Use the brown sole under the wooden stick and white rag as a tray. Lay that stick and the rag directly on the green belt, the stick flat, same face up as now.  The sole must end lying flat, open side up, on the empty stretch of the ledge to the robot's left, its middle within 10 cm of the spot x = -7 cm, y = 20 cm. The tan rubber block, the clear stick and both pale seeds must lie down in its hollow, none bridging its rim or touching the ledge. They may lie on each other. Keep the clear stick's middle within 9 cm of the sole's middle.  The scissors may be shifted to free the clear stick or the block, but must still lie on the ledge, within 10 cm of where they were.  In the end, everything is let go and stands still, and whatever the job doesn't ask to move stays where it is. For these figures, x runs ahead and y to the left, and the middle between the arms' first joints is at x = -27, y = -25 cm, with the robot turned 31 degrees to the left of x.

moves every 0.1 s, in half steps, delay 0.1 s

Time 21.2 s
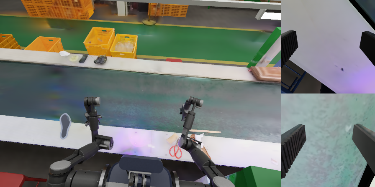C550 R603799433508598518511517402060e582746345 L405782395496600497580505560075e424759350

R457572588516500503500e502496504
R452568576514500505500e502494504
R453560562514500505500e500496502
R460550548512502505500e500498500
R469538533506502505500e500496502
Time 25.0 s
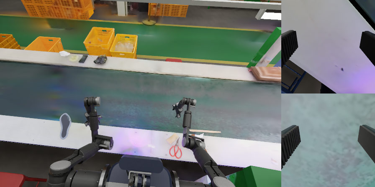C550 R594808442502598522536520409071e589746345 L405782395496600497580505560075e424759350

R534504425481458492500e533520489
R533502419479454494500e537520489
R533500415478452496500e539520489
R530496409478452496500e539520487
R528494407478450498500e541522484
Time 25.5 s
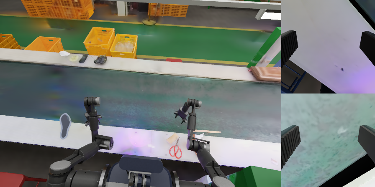C550 R601807420501600503573502432071e598751342 L405782395496600497580505560075e424759350

R528494405478448500500e541520482
R526490405478450502500e539520483
R524488406478450502500e537518483
R522488408478452504500e537516483
R521486414478456506500e535514483
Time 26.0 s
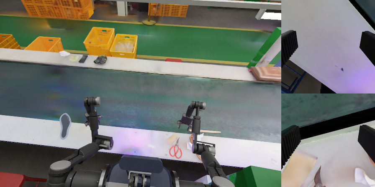C550 R606804397501599485595494471071e607755339 L405782395496600497580505560075e424759350

R519486420480460506500e531512485
R516486428482464506500e527512486
R515488439484470505500e523510486
R512488451488476505500e519508488
R509492465492484505500e513506491
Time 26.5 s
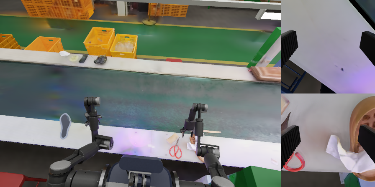C550 R609800377503595468600499507071e614758335 L405782395496600497580505560075e424759350

R506496479494490503500e508504495
R503498492e504500498
hold
hold
hold
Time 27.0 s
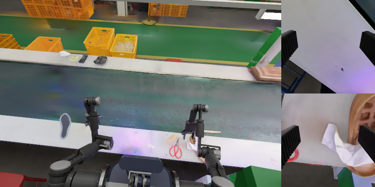C550 R610800374504594466599500512071e615759334 L405782395496600497580505560075e424759350

hold
R500500500500500500465
R500500500500500500465
R500500500500500500472
R500500500500500500491
R500500500500500500505
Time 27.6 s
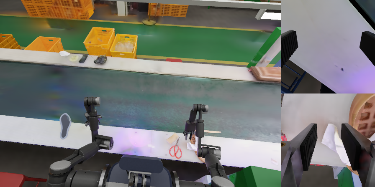C550 R610800374504594466599500512032e615759334 L405782395496600497580505560075e424759350

hold
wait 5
R500516498e497508492
R502544496500494500500e494522482
R501550494500492500500e494524478
R499528494e497514488
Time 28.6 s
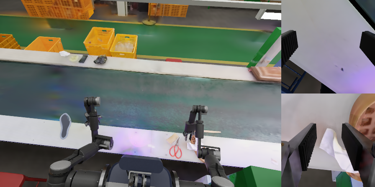C550 R611805374505594467599500514034e615761332 L405782395496600497580505560075e424759350

R500508496
hold
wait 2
R503502488e505506492
R507506465e518520474
R511510461e522524470
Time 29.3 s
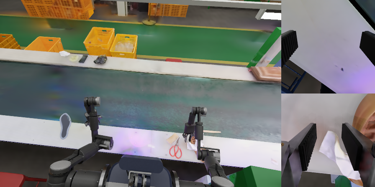C550 R611807372505594467599501515034e615763330 L405782395496600497580505560075e424759350

R510508477e513512483
R503504494
hold
hold
hold
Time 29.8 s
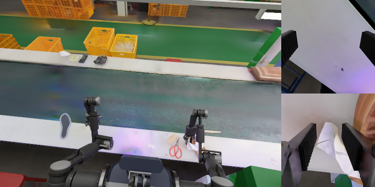C550 R612808368505594466599500515034e617766327 L405782395496600497580505560075e424759350

hold
hold
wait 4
R500498500500500500466
R500500500500500500466
R500500500500500500475
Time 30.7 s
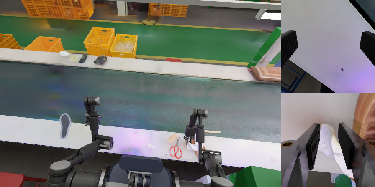C550 R612808368505594466599500515015e617766327 L405782395496600497580505560075e424759350

R500500500500500500494
R500500500500500500494
R500500500500500500494
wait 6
R497484508e503488512
R488444527e507458538
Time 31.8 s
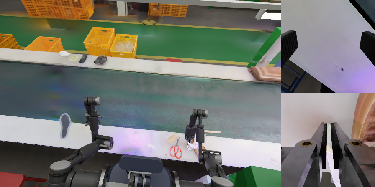C550 R611808368505594466599500515006e618762329 L405782395496600497580505560075e424759350

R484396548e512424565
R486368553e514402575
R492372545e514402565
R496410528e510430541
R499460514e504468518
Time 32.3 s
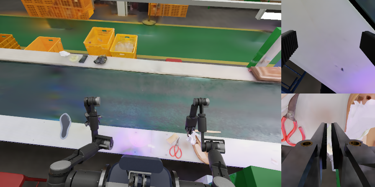C550 R608781378505594466599500515006e620747341 L405782395496600497580505560075e424759350

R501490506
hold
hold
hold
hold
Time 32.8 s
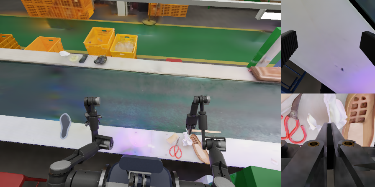C550 R608780378505594466599500515000e620744343 L405782395496600497580505560075e424759350

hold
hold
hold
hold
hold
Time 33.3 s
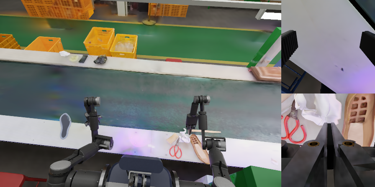C550 R608780378505594466599500515000e620744343 L405782395496600497580505560075e424759350

hold
hold
hold
hold
hold
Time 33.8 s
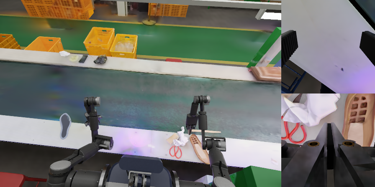C550 R608780378505594466599500515000e620744343 L405782395496600497580505560075e424759350

hold
R499510512504504500500e500504498
R498532542516510501500e497512492
R494554577528518500500e495524486
R494566599536522501500e494530482
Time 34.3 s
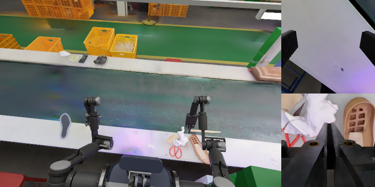C550 R608786387503597478600498507000e620746341 L405782395496600497580505560075e424759350

R495562601536524503500e494532480
R497550585530522503500e492528483
R498530552518514502500e495518488
R498512518506504501500e498506496
R498502504
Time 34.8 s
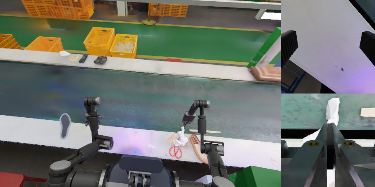C550 R607796406500600500600500492000e619752338 L405782395496600497580505560075e424759350

hold
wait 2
R500506500500500500540
R500510500500500500540
R500510498500500500540
R500508498500500500539
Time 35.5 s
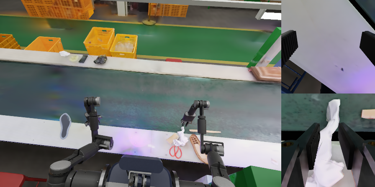C550 R607797406500600500600500492038e619752338 L405782395496600497580505560075e424759350

R500508500500500500526
R500508500500500500516
R500508500500500500505
R500506500
R500506498
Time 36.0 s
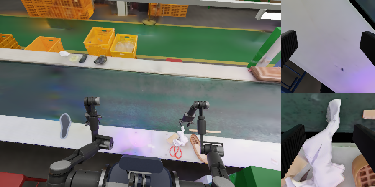C550 R607799406500600500600500492061e619753337 L405782395496600497580505560075e424759350

R500506500
R500506500
R500506500
R500504498
R500504498
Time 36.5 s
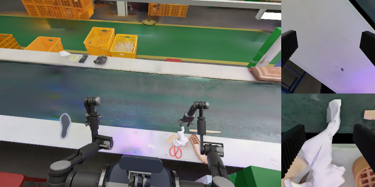C550 R607800406500600500600500492061e619754337 L405782395496600497580505560075e424759350

R500506500
R500506500
R500506500
R500506500
R500504498
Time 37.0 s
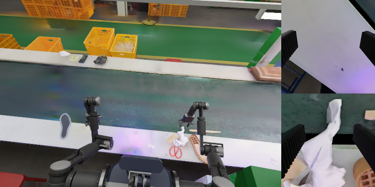C550 R607801406500600500600500492061e619754336 L405782395496600497580505560075e424759350

R500502498
hold
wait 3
R504540506500506500500e497512490
R513614509500518500500e495536470
R516632499498520500500e497542464
